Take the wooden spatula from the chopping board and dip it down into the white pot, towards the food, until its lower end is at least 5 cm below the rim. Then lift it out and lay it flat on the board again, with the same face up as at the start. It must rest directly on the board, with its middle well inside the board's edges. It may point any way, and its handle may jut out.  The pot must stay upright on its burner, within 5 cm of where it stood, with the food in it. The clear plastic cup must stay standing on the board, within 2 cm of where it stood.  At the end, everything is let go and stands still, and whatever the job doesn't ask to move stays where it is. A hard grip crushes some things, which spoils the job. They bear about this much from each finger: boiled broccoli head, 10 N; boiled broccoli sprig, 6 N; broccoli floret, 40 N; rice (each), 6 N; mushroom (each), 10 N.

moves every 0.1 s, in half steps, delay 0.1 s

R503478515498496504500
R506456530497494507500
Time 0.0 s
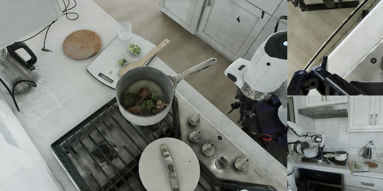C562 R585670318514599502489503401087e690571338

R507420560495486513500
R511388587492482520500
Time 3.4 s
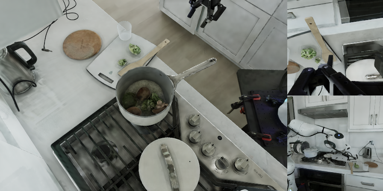C562 R552654407455581462557493418071e669573355

R435556557500482514493
R447550553501486512500
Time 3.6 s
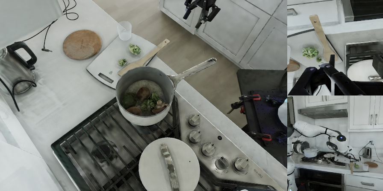C562 R549657409453579459559494420064e660574354

R447558553500486510492
R445558547498486511492
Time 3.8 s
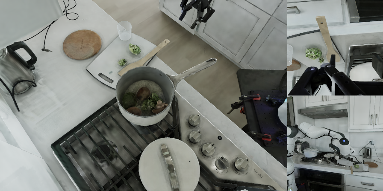C562 R545662413452577458562495421062e652577354

R444556543497484514494
R449554539496486512500
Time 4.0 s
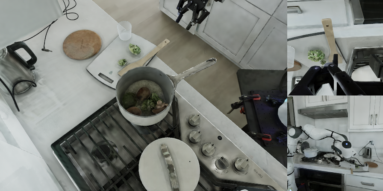C562 R542666416452576456564496423055e645581355

R461536529498490508500
R465528524498490508500
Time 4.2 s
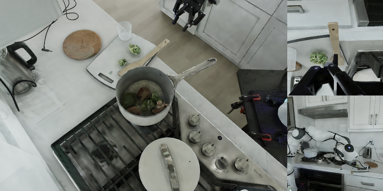C562 R540671418452575454566497425055e639584356

R468518517498492508500
R469514514498492511500
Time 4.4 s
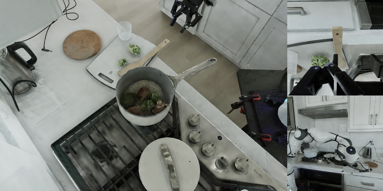C562 R538674419452575454567497426055e636587358

R473512514497494509500
R476512514497494509500
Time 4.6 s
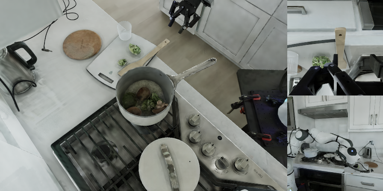C562 R536676420452574453568498427055e634588359

R477510513498494508500
R479508512498494508500
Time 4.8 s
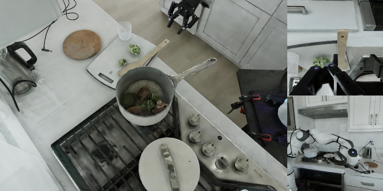C562 R536677420451573453568498427055e633590360

R478508510498494508500
R480506509497494509500
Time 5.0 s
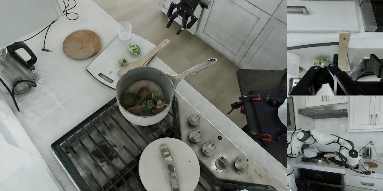C562 R535679421451573452569499428055e632591360

R483500507496496508500
R487496506497496507500
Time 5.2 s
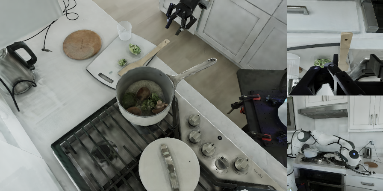C562 R534680421451573452569499428055e631591361

R489492505497496507500
R488490503497496507500
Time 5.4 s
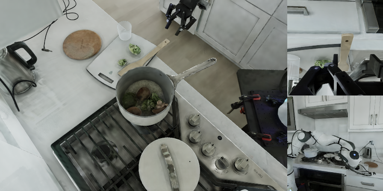C562 R534680421451573452570499428055e630592361

R488490503497498507500
R492494506
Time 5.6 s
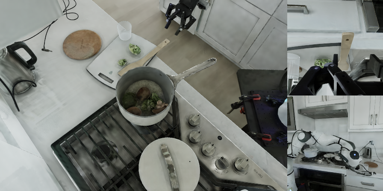C562 R533680421451572451570499429055e630592362

R495496503
hold
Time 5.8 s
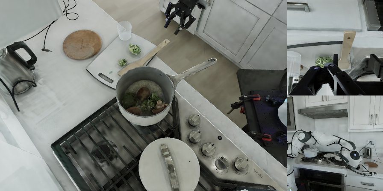C562 R533679422450571450570500429055e630593362

hold
hold
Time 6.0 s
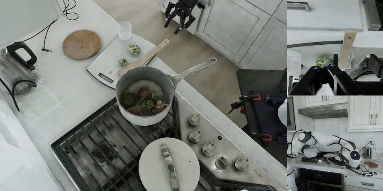C562 R532679422450571450570500429055e630593362

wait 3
R490522490
R479542480
R474560476
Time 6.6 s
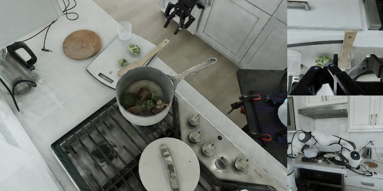C562 R532680421450570450571500429055e630593362

R474566479
R480562485
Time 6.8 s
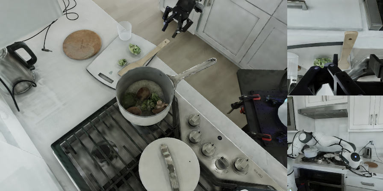C562 R530684419450570449571499430055e628595362

R484550491
R489534495
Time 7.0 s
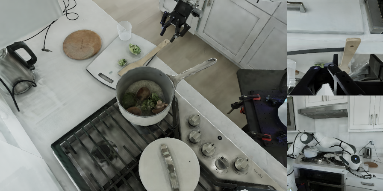C562 R528688417451570448571498430055e626596362

R492524498
R494520499
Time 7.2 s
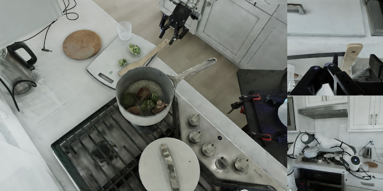C562 R527691417451570448571498430055e625597362

R494520499
R494520499
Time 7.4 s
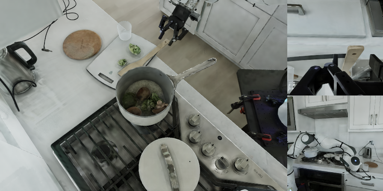C562 R527692416451570448571498430055e625598362

R493522497
R493524497
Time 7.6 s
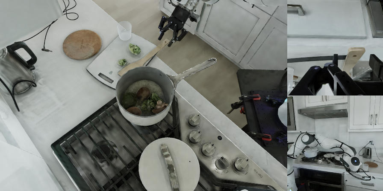C562 R526693416451570449571498430055e624598362

R497518499
R498514501503502501460
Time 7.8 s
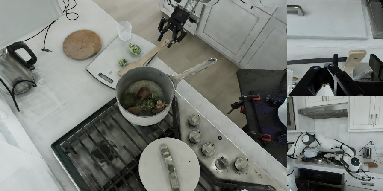C562 R526695415451570449571498430055e624599362

R501508504503502501460
R501504504504504502460
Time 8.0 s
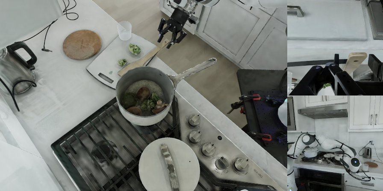C562 R526695415451570448571498430047e623599362

R501502504504504502460
R501502504504504502466
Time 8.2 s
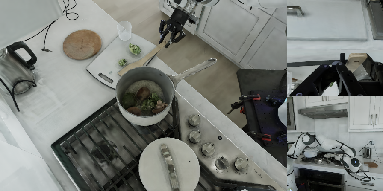C562 R525696415451570449571499430029e623599362

R503502501503502501475
R504502499502502499475
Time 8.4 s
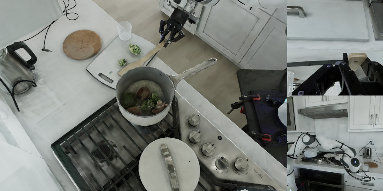C562 R525696416450570450571500429024e623599362

R505502497502502499475
R505500497
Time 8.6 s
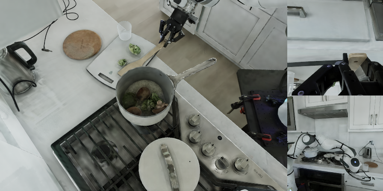C562 R525696416450570450571500429024e623599362

R505500497
R505500497
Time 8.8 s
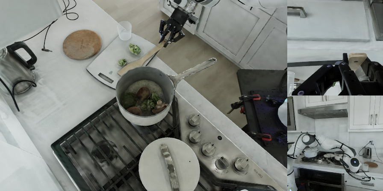C562 R525696416449570450570500429024e624599362

R503500498
R503500498
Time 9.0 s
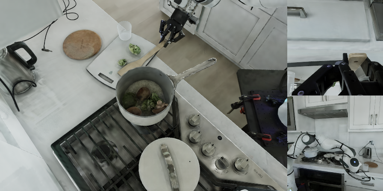C562 R525696416449570451570500428024e624599362

R503500498
hold
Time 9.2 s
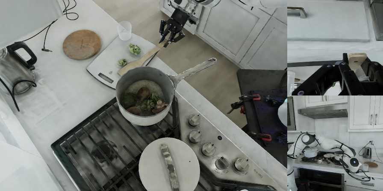C562 R525696416449571451570500428024e624598362

hold
hold
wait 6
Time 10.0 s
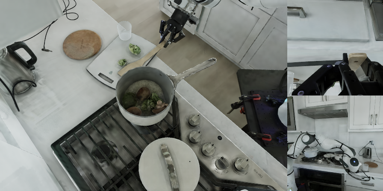C562 R525696415450571451570500429024e624598362

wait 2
R503478501
R503456498
R504412495
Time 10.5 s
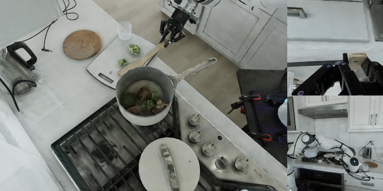C562 R526695416450572451570500429024e624598361

R500370493499500498490
R499340488501502497490
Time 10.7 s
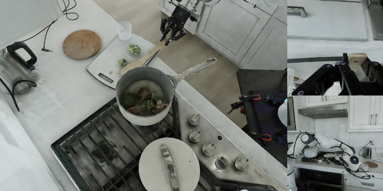C562 R526691416451573452571501429024e626596361

R498326489501502497490
R497324485501502494490
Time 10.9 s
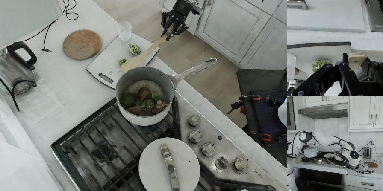C562 R527681416452574453571501429024e630592360

R497330485503502493490
R496336481505502489490
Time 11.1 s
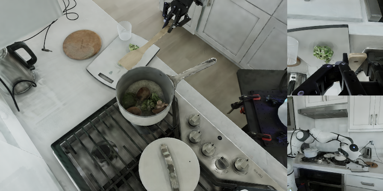C562 R527668415452575454571501429024e634588358

R496340476507502488490
R497344468510502486490
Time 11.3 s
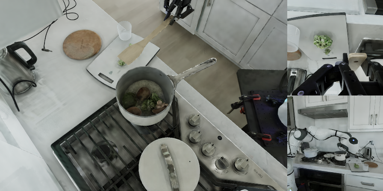C562 R528657414454577456571501429024e638585357

R500346461512502485490
R504350446513502484490
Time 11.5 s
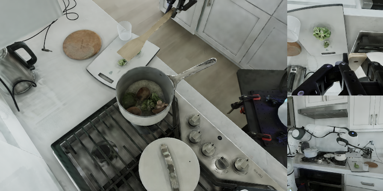C562 R529646412457580458571501429024e642582356

R509354436513502484490
R514366418516502482490
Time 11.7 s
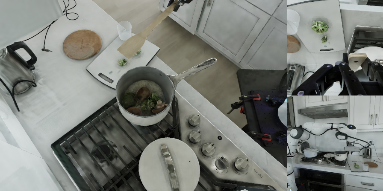C562 R529636408460583461571501430024e645580354

R521374406517504479490
R520400402515504480490
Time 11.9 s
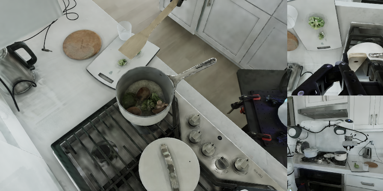C562 R531626403464587465571502430024e649578353

R519420403515504483490
R516436407513504484490
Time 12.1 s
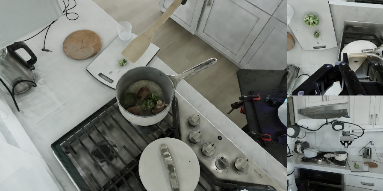C562 R533619396469590470571501430024e653576351

R510456433509504489490
R512468429508504487490
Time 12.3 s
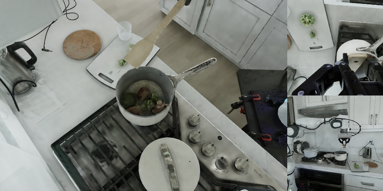C562 R534615390472592474571502430024e655575349

R514478428508504487490
R513482423508504487490
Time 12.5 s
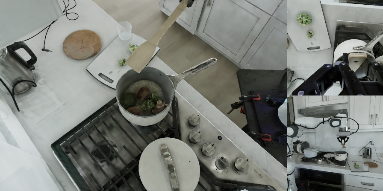C562 R535614386475594477571502430024e657574349

R513484423508502490490
R512490432506504491490
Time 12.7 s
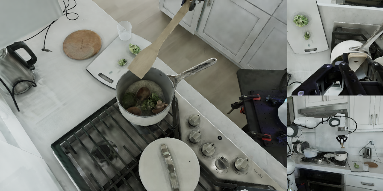C562 R536613381478595480571502430024e658574348

R512494443504504492490
R510498454503504493490
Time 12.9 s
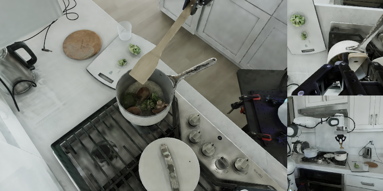C562 R537613376480596482571502430024e659574347

R509498460501504494490
R508496466
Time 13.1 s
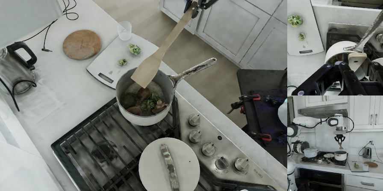C562 R537614374482597484571502430024e660573347

R506496467501504497490
R505494468501504497490
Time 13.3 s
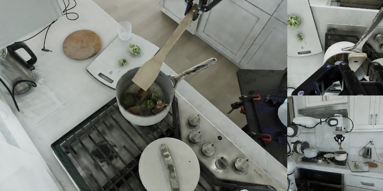C562 R538614372483597484571501430024e661573347

R504494466502504496490
R501494470
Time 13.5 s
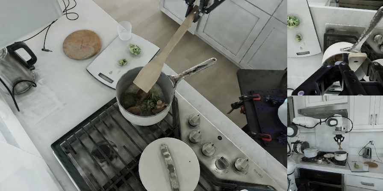C562 R538615371484598485572501430024e661573347

R501492477
R500492483
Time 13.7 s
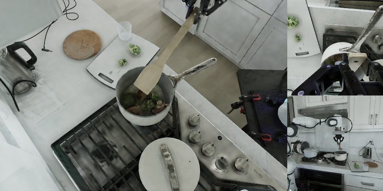C562 R538615370485598486572501430024e661573346

R501490487
R501490487
